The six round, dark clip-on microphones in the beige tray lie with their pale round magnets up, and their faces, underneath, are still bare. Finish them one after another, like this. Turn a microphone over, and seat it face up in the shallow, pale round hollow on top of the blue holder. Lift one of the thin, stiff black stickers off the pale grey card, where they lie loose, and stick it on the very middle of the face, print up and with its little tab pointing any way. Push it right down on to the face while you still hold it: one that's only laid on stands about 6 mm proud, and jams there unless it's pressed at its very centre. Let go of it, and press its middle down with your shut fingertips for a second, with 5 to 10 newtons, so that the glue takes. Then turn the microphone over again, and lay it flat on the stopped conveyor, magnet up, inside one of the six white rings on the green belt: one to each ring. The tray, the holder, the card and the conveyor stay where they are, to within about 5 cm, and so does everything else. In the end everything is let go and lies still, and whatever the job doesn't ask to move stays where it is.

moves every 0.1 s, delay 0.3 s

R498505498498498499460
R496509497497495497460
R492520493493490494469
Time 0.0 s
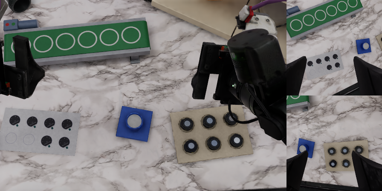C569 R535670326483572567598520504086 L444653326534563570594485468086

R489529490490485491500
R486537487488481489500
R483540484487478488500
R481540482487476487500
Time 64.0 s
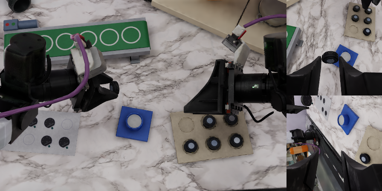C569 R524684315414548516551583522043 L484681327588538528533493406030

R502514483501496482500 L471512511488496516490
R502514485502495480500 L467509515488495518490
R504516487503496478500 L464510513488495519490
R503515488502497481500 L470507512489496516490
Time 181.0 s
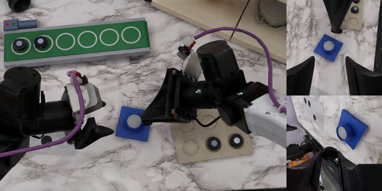C569 R502695315419557516558581505030 L484684310589537526530494405055

R502469500504498527490 L526482498509506481500
R503474499503498526490 L522480498509505483500
R505481497502498522490 L517485497507505486500
R508481497501499523490 L515490495505505488500
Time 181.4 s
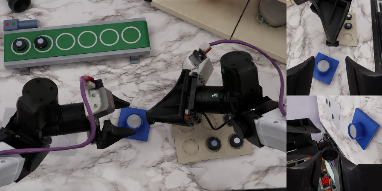C569 R504690315408535518535594500030 L495685311596520521523494403055

R508477496503499525490 L512490494505504489500
R508477496504499522490 L509493494504503491500
R506479496505499515490 L508495493502503494500
R504475497508499510490 L507494495502502496500
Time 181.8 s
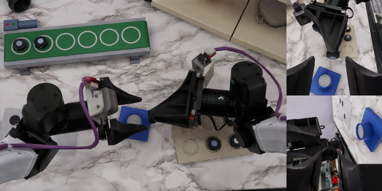C569 R505689314403518518517598494030 L501683313598508519519498402055

R503477498509499507490 L507496496
R503484498507499504490 L506498497
R503488498505499503490 L507499499
R503491498504499502490 L508497502
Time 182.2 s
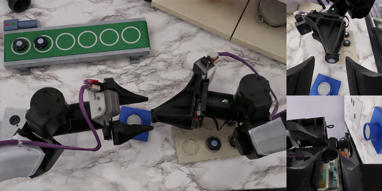C569 R506687314402506518504600493030 L504682312599502517517500401055

R502493499503500501490 L507495503
R501495499 L505495504
R500496500 L502495503
L501496503
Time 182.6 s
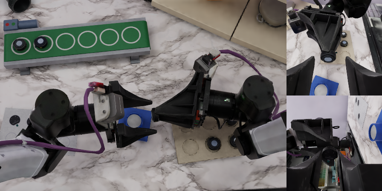C569 R507685314402502518501600496030 L506682310599503514514499401055

L501496503
L501496502
L501496502
L501497501
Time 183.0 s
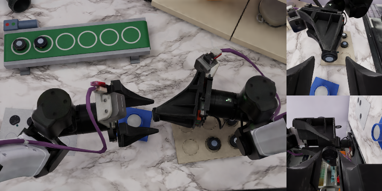C569 R507683314402501518501600498030 L506682311599502515515500401055

L500498501
hold
hold
hold
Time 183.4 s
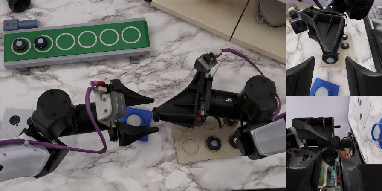C569 R507683314402501518501600498030 L507681311599501516516500401055

hold
L500501500500500500460
L500501500500500500460
L500501500500500500460
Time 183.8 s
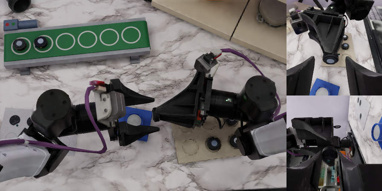C569 R507683314402501518501600498030 L507681311599501516516500401055

L500500500500500500472
L500500500500500500472
L500500500500500500472
hold
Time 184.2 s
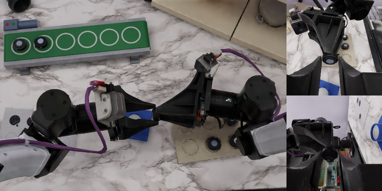C569 R507683314402502518501600497030 L507681311599501516516500401028

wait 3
R500500500500500500515
R500500500500500500515
R500500500500500500513
hold
hold
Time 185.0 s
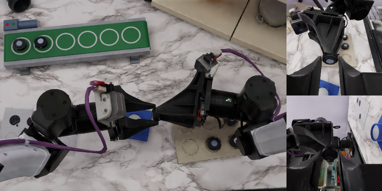C569 R507684314402502518501600497036 L507681311599501516516500401028

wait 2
R505500501
R510500501
R519500502502499495500 L494501503499499501490
R527500501504497490500 L489501506
R531500498506495483500 L480502514496497508490
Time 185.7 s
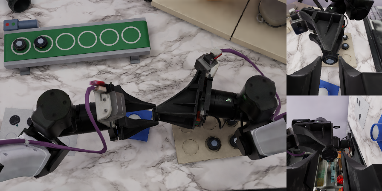C569 R507684314402502518501600498043 L507681311599501516516500401028

R530503496506493478500 L473504521493494515490
R527510493505492475500 L469503525491494521490
R527519489501492472500 L468504524490494524490
R528525484499492470500 L467516521486494527490
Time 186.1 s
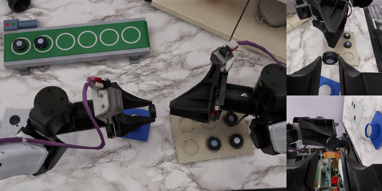C569 R515681317402509520510599505043 L504682315598504519520498402028

R530523481500492469500 L464528518482494529490
R529520479502492468500 L462531517481493530490
R528518477503492468500 L461528518482492530490
R526520475503493469500 L461528519482492530490
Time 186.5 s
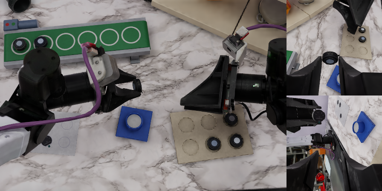C569 R521681318405527517530594514043 L496677326594521528529498404028

R524520477502493470500 L460530517481492530490
R522518480503494471500 L459530516481492530490
R519515483505494472500 L459527515482491529490
R516515484506493472500 L459523515483491529490
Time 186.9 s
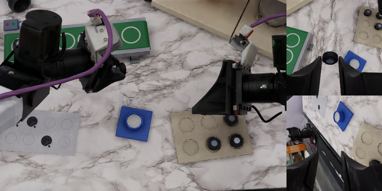C569 R529684315416552516554581523043 L488679337583546533540494408028

R515515485506494472500 L458521516483491528490
R514517489507494472500 L457520516483492528490
R514518492507495472500 L456520516483491528490
R512519494507496471500 L456520514482491528490
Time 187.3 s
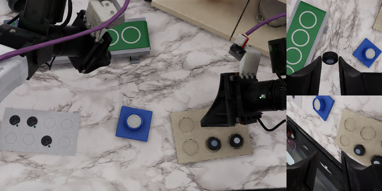C569 R534688310431571516571562532043 L479683347565568533551494414028

R512520494507496471500 L457519513482491528490
R511521495506497473500 L458518510482492527490
R511519496506498475500 L460517505483493524490
R511518497505499478500 L463515499484494521490
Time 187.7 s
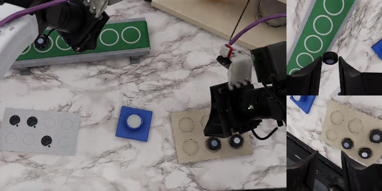C569 R537692307450584519582539541043 L470687358544585530561497421028

R509515496502500484500 L471511490487496515490
R508516496501500486500 L475508489488497513490
R508518496501501487500 L478507489489497511490
R506519495500500487500 L481506495490497510490
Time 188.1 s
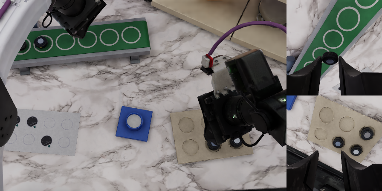C569 R538695307467591525586518548043 L462691366523594524567503426028

R504520494500500488500 L482509494490497509490
R504518497500500489500 L482509491490497508490
R503519497499501492500 L483509489491498507490
R503519498499502494500 L485507489492498505490
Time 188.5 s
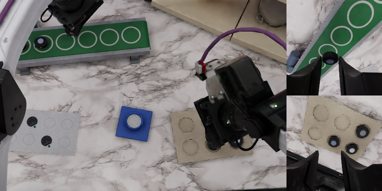C569 R539697306476593528586508550043 L459692368514597521568506427028

R502520498499502496500 L486508490493498504490
R501517498498502497500 L489506491493498503490
R500514499498502498500 L490505490494499502490
R499512499498502498500 L492503490494499502490
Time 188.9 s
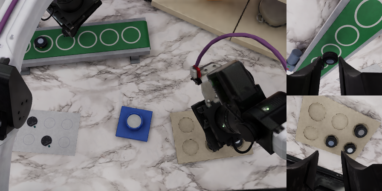C569 R540699306481594529586502551044 L457695368509598518569507428028

R499511499 L492502488494499501490
R499511498498502498500 L492502488494499501490
R500511498498502498500 L492502489494499501490
R500510498 L493502490495499501490
